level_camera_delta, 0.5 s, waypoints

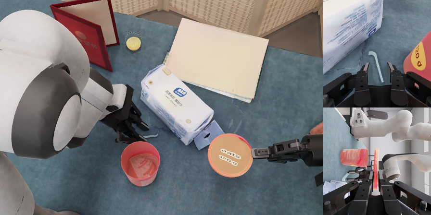R 230 811 218, -100 6 -5, -6 -100 0, 8. L -57 975 325, 62 75 -22, -13 -18 -98, 32. Camera 1005, 0 92 38, 100 0 0

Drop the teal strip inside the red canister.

R500500500500500500492 L500500500500500500468
